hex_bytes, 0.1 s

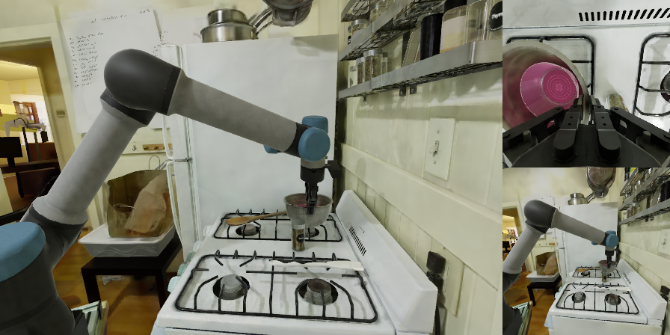R 185 312 777, -1 99 14, -13 14 -98, 10. Camera 429, -1 21 98, 100 4 0

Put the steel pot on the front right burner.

7BD83071C80780A804FFF
